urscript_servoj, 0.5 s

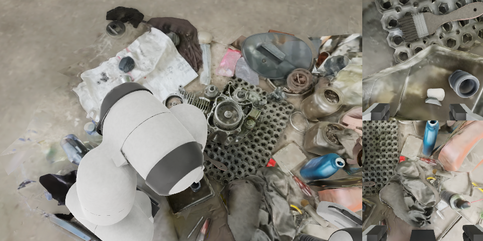R joints 0 -39 0 -159 0 121 45, 329 -271 446, 1 -1 -100, 0 -100 1, 77. L joints 0 23 -19 -167 -36 184 77, 254 208 127, -13 -5 -99, -22 -97 8, 62. Camera 145 140 1113, 27 18 -95, 57 -82 0
servoj([-0.0075, -0.6821, 0.0039, -2.7765, -0.0009, 2.1047, 0.7866]) # right
rq_move(2) # right
servoj([0.0000, 0.4084, -0.3268, -2.9187, -0.6322, 3.2104, 1.3380]) # left
rq_move(51) # left

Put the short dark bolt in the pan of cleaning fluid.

servoj([0.1390, 0.1853, 0.0971, -2.8641, -0.4560, 2.8186, 1.3770]) # left
rq_move(49) # left
